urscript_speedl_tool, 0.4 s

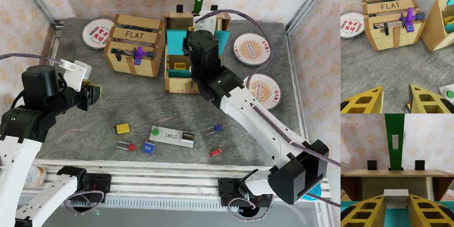R 83 519 440, 3 26 97, 100 0 -3, 25. L -253 594 291, 31 67 67, 92 -4 -38, 30. Camera 844, -1 95 32, 100 1 0

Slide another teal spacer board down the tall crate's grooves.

speedl(in_tool([-0.055, 0.002, 0.020, 0.00, 0.00, 0.07]), a=5) # right
rq_move(255) # right
speedl(in_tool([0.000, 0.000, 0.000, 0.00, 0.00, 0.00]), a=5) # left
rq_move(172) # left
